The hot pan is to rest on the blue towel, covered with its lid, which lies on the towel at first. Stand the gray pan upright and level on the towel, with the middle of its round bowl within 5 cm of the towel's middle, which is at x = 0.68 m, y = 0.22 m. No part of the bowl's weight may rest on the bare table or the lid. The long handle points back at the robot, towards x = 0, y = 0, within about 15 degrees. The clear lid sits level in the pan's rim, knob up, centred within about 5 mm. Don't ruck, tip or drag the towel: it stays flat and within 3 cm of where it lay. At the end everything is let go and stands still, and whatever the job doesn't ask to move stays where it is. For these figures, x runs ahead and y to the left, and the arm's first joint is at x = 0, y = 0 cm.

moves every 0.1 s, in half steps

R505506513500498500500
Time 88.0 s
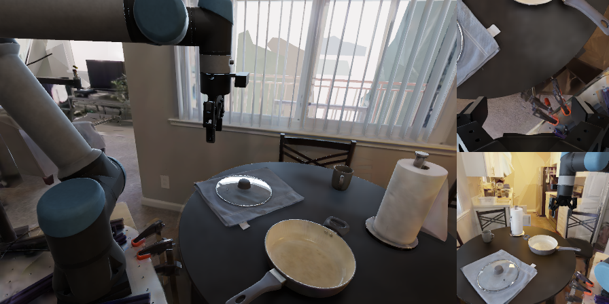C523 R492550391500600501485501401085

R509512525500494500500
R520528557500488500500
R531544587500482500500
R543562623500474500500
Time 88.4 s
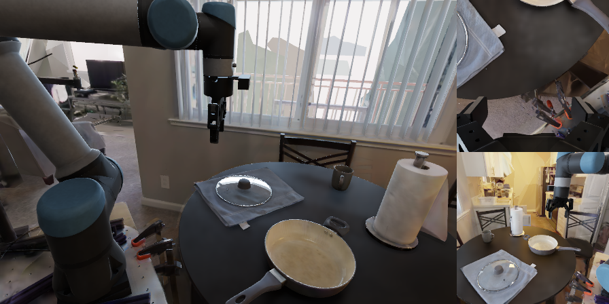C523 R494552397500600501489501401085

R552576651500468500500
R559586674500464500500
R562594685500460500500
R563598692499460499500
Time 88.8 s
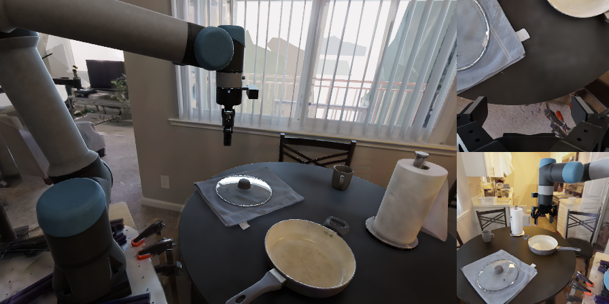C523 R501562416500600501503501400085

R563600695497460500500
R563604695497460500500
R563606695497458500500
R562612691500458500500
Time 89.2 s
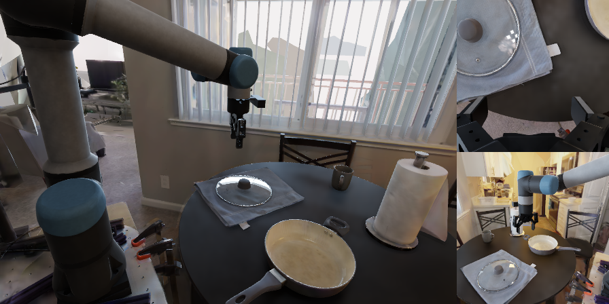C523 R510573439500600501520501402085

R562616688500458500500
R560624684500458500500
R559632679500458500500
R554644670499458501500
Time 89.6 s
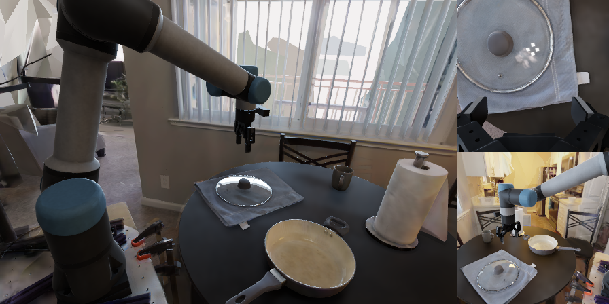C523 R517587461500600501537501407085

R552656660497458500500
R542660633497462500500
R533660608499464499500
R522638573500472500500
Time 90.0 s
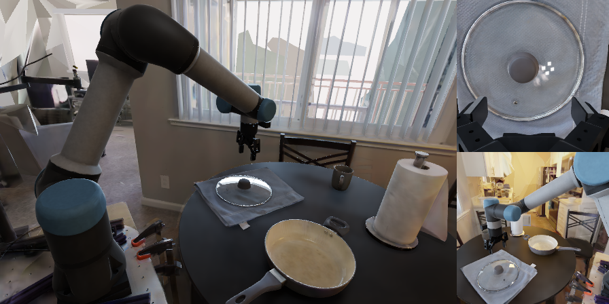C523 R523605478500600500551500414085

R513614545500478500500
R505578524500484500500
R502550513499490501500
R499528507
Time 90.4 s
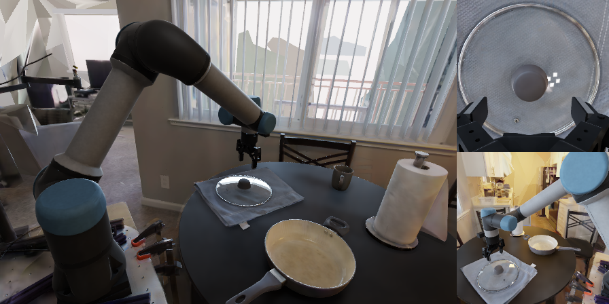C523 R525616482500600500557500418085

R497516503
R497510500
R497506500
R497506500
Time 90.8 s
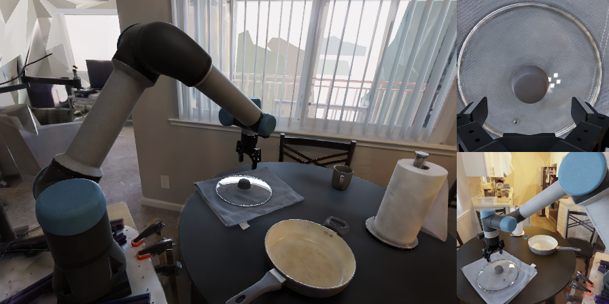C523 R525617483500600500558500419085

R497504500
hold
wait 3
R499512499
R496526496
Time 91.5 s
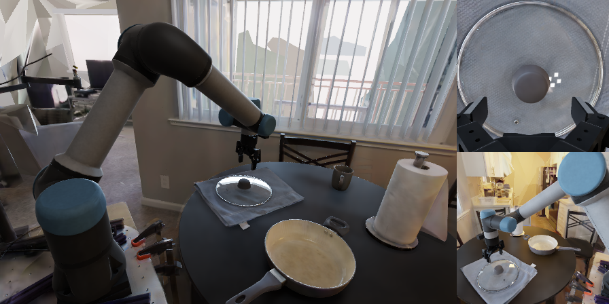C523 R524618483500600500558500419085

R493564493
R488600492
R490614493
R491618495
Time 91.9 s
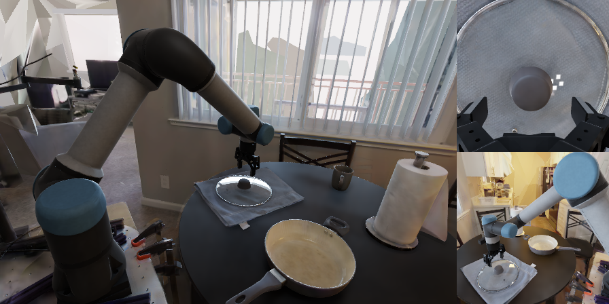C523 R524626482500600500559500419085

R494598494
R496578496
R496554496
R497538497
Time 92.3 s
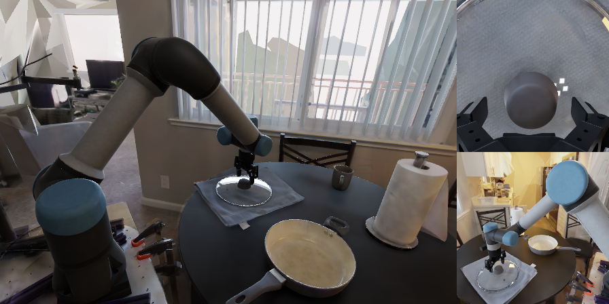C523 R523637482500600500559500419085

R497524497
R497516497
R497510497
R497506497
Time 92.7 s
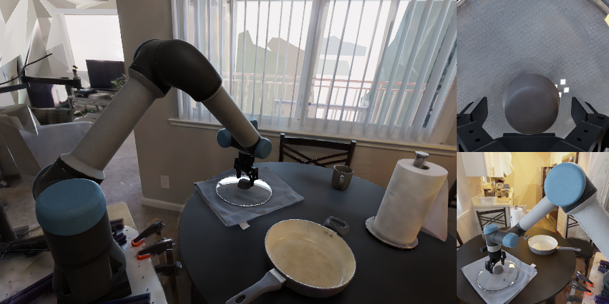C523 R523639482500600500559500419085

R497504497
hold
hold
hold
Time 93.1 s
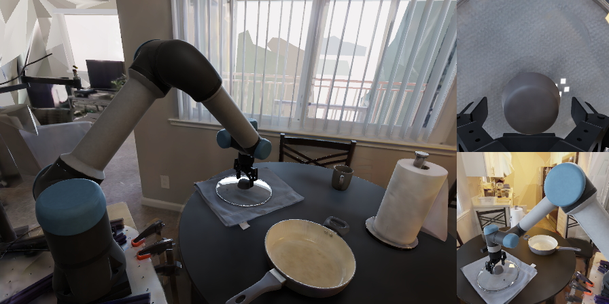C523 R523640482500600500558500419085

hold
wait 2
R501498501501500499460
R501498501501500499460
R501498501501500499460
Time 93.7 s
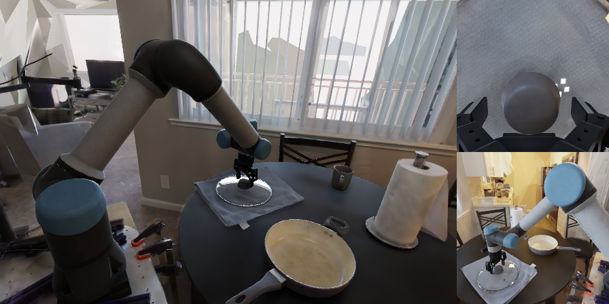C523 R523640482500600500558500419081

hold
R500496500500500500460
R500496500500500500460
R500490500500500500460
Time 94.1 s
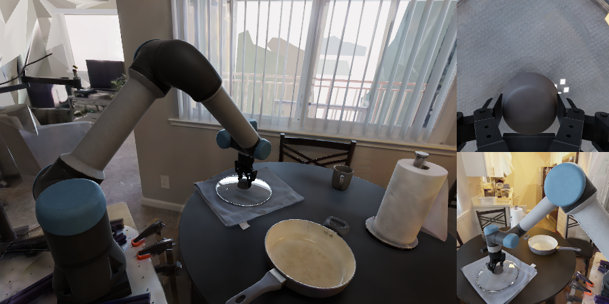C523 R523640482500600500558500419053

R500480500500500500460
R500458500500500500460
R501436501
R504394496
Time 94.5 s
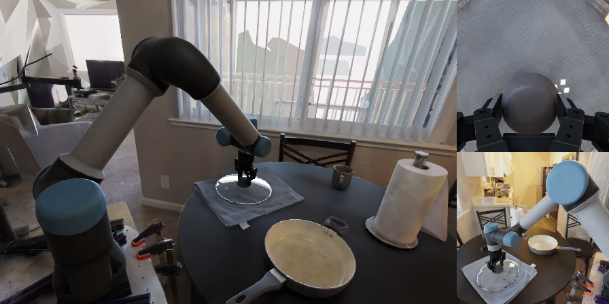C523 R522636481500600500558500419053

R508358488
R524342451
R540338414
R559374368
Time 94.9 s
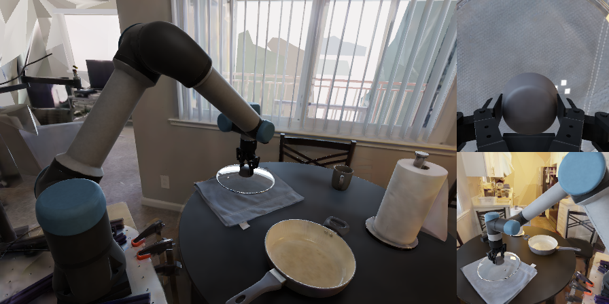C523 R524622478500600500558500419053

R572412334
R580450308
R584476295
R586490290
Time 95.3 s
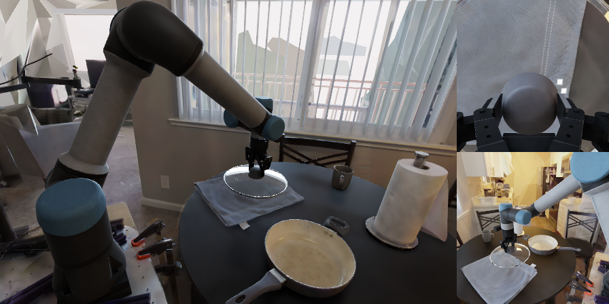C523 R532612458500600500558500419053

R586498287
R588500285
R588502285
R587502283
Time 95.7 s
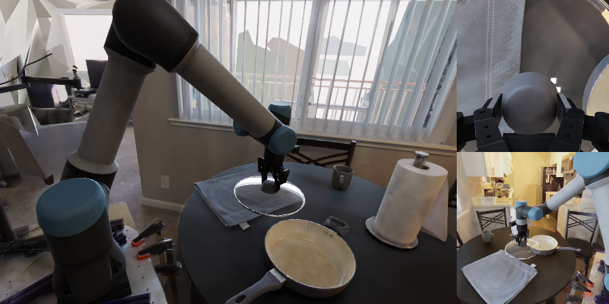C523 R542612432500600500558500419053

R587502283
R587502283
R586502284
R581502298
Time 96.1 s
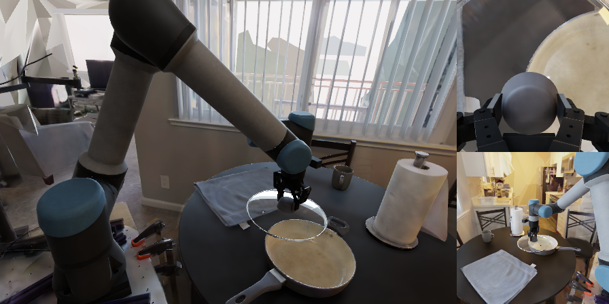C523 R554613403500600500558500419053

R577502311
R561502348
R548502380
R533502421
